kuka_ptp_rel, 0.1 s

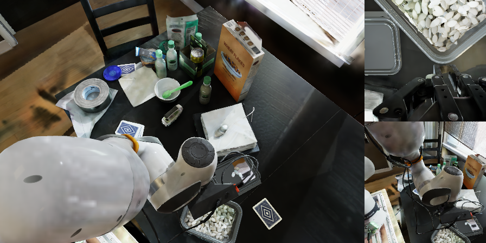R joints -66 15 30 -149 -28 161 -77, 368 -228 105, 0 -2 -100, -93 37 -1, 19. Camera 233 -298 901, 33 29 -90, 66 -75 -1

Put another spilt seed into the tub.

PTP_REL {A1 0.01, A2 1.65, A3 -2.35, A4 1.31, A5 -0.52, A6 0.68, A7 1.88}
GRIP(0.0)
